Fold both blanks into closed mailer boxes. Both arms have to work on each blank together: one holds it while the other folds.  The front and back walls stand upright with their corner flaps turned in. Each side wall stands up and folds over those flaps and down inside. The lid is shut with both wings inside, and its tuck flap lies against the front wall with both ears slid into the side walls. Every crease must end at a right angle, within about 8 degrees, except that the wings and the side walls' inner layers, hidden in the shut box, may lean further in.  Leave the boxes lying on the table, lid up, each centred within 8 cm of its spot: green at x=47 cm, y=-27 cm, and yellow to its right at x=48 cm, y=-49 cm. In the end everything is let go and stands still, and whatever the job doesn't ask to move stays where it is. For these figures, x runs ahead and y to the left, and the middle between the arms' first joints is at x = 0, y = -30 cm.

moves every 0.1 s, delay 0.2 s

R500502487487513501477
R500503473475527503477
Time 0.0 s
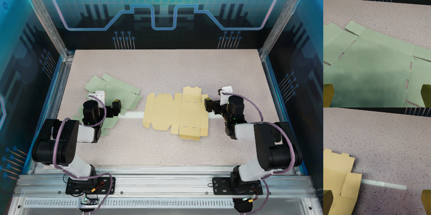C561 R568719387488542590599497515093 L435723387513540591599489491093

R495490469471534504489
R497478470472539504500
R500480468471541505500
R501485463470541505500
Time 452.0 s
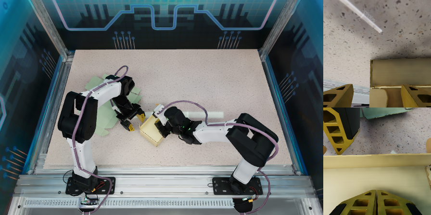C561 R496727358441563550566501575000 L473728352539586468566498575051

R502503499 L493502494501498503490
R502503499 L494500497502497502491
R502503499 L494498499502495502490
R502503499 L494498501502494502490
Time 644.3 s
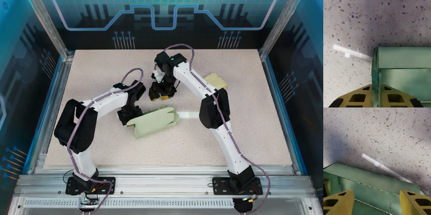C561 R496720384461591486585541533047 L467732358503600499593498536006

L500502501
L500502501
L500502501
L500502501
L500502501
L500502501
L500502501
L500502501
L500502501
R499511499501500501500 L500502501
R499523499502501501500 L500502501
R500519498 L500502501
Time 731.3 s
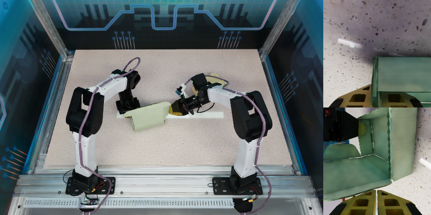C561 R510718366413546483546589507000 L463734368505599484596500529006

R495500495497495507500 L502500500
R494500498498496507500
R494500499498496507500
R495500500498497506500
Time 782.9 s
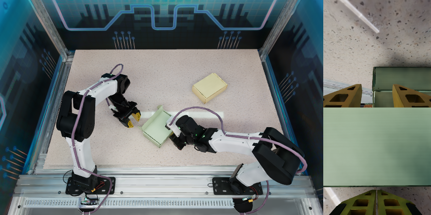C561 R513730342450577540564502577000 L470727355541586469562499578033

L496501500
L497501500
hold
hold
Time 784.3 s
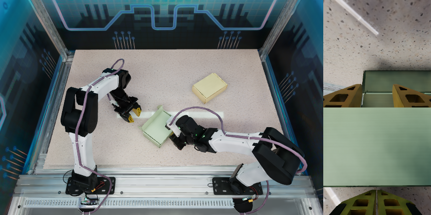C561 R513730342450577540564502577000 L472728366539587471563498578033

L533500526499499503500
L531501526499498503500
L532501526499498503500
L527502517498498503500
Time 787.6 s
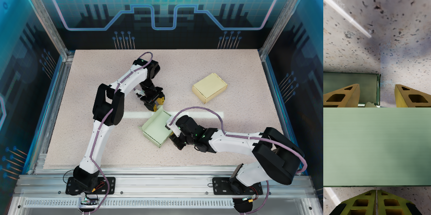C561 R513730342450577540564502577000 L497733379535589471562502579037

L502489501503500497500
L502488501503500497500
L503489503503500497500
L502493501
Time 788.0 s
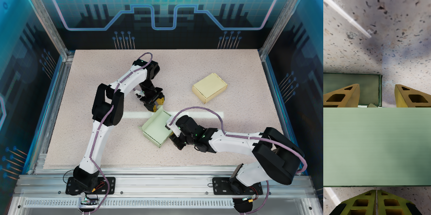C561 R513730342450577540564502577000 L497732379535589472562500579037

L501498500
L501502498
L501502498
L501502499
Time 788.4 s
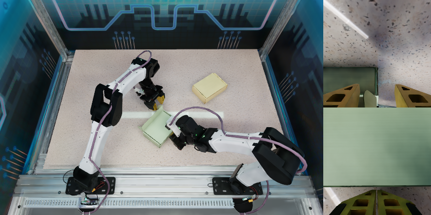C561 R513730342450577540564502577000 L497729379537589474562497579037

hold
hold
L500501500500500500495
L499501500500500501495
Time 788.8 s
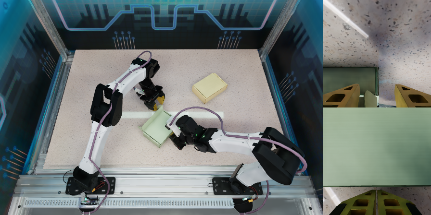C561 R513730342450577540564502577000 L497730379537589474562497579037

L499501500500500501490
L499501500500500501490
L500501500500500501490
L499501500500500501490
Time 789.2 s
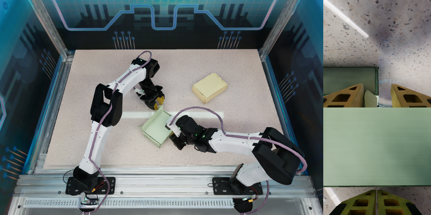C561 R513730342450577540564502577000 L497730379537589474562497579025

L499501500500500501490
L499501500500500501491
L499501500500500501494
hold
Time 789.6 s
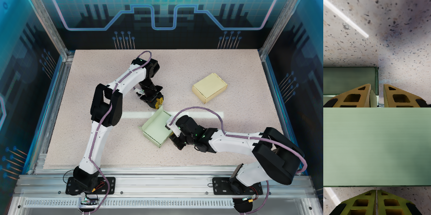C561 R513730342450577540564502577000 L497730379537589474562497579012

hold
hold
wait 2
L500501500500500500495
L500501500500500500495
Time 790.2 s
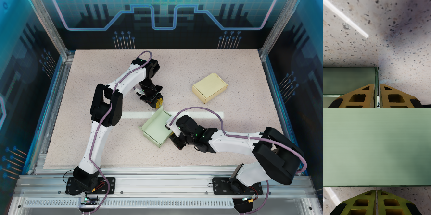C561 R513730342450577540564502577000 L497730379537589474562497579006

hold
hold
hold
L500501500500500500505
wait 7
L500501500500500500514
L500501500500500500507
hold
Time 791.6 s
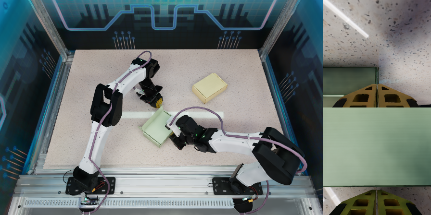C561 R513730342450577540564502577000 L497730379537589474561497579003

hold
hold
hold
hold
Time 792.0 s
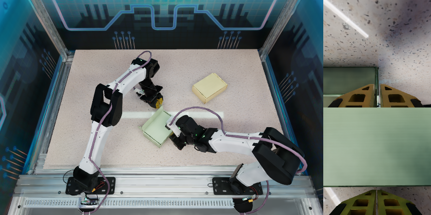C561 R513730342450577540564502577000 L497730379537589474561497579007

L499500500500500500509
L499500500500500500509
L500500500500500500505
hold
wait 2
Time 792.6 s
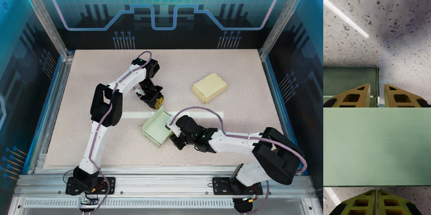C561 R513730342450577540564502577000 L497730379537589474561498579015

L500499500500500500518
L500499500500500500518
L500499500500500500509
hold
hold
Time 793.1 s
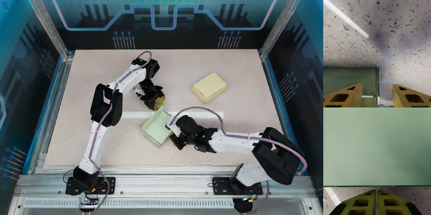C561 R513730342450577540564502577000 L497730379537589474561498579033

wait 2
L499499500
L496498502
L491497505499501500500
L488496508
L487495509
L483500511
L482505510497500502500
L485510505496500502500
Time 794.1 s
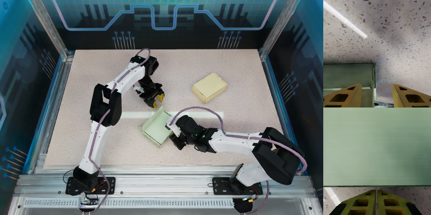C561 R513730342450577540564502577000 L496726382539589476562494578033

L489511500496501502500
L493510498496501502500
L494510498496501502500
L494510498496501502500
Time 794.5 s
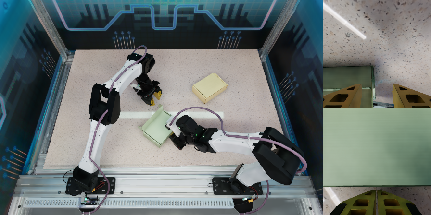C561 R513730342450577540564502577000 L494726384538589477561494579033

L494510499496501502500
L495508499497500501500
L496505500
L497500500
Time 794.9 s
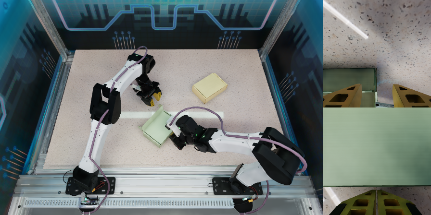C561 R513730342450577540564502577000 L493728383537589474562497578033

hold
hold
hold
hold
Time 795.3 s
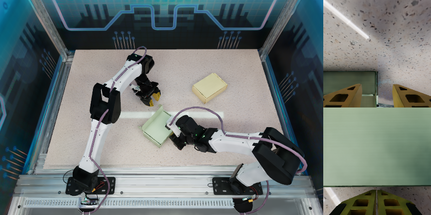C561 R513730342450577540564502577000 L492728383537589474562497578033

R500492496501501501500 L493497499499501500495
R500484493502501503500 L485493500499502500495
R492474496504501505500 L478490503500502500490
R485467501505501506500 L476488506501502500490
R475475511504501505500 L472485497502502500490
R466477521504501505500 L470483487503502500490
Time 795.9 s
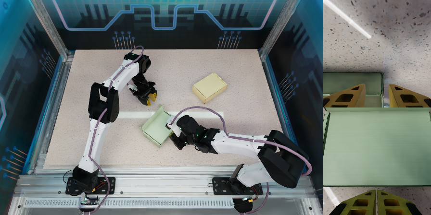C561 R512727341448575541564502577000 L487728383536589472562499578023

R460482528503502505500 L465480475502501500491
R459487528503502505500 L465472476505501499493
R462486526503501505500 L479472491509501498495
R464484524504501505500 L491479501509501498495
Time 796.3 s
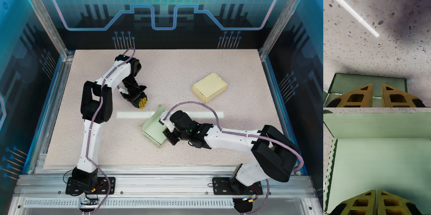C561 R504724346447574542563502577000 L476728376534587465562507578007

R466483523504501505500 L501488506508502498500
R468485522503501504500 L502492505506501499500
R473488518503501504500 L503492504506501499500
R478491514502501503500 L503492504506501499500
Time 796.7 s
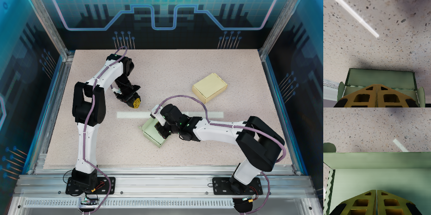C561 R495723353446573543564502577000 L472723374535588467562504578000

R484493510502501503500 L502492504505501499505
R485493510502501503500 L501492503504500499500
R485493509502501503500 L501494502503500499500
R484492510502501503500 L501496501
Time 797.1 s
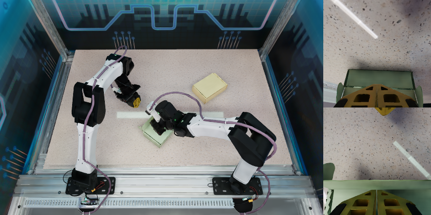C561 R491722357446572543564502577000 L472723375535589470562502578000

R484492510502501503500
R485493510502501503500
R486495509502501503500
R487496508502501503500
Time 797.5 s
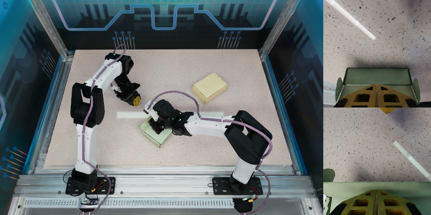C561 R489723358446572543564502577000 L472721376536589472562499578000

R487495508503501503500
R486493509503501504500
R486492509503501505500
R486492509504501505500
